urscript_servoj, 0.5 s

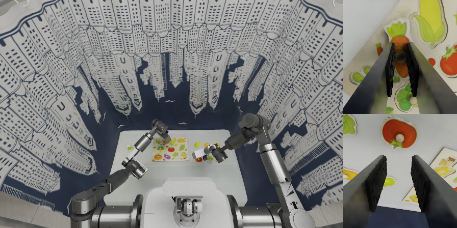R joints 12 98 -53 -98 -116 -35 104, 490 -156 79, 32 12 -94, -35 94 0, 26. L joints -132 -106 126 -60 -16 89 6, 645 115 45, 17 -18 -97, -73 -69 0, 12. Camera -114 46 1277, 65 1 -76, 1 -100 -1
servoj([0.2077, 1.7107, -0.9264, -1.7144, -2.0192, -0.6107, 1.8173]) # right
rq_move(185) # right
servoj([-2.3115, -1.8451, 2.2023, -1.0522, -0.2766, 1.5447, 0.1098]) # left
rq_move(223) # left

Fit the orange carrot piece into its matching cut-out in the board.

servoj([0.2021, 1.7046, -0.9300, -1.7165, -2.0304, -0.6110, 1.8205]) # right
servoj([-2.2972, -1.8523, 2.1763, -1.0333, -0.2471, 1.5323, 0.1279]) # left
rq_move(235) # left
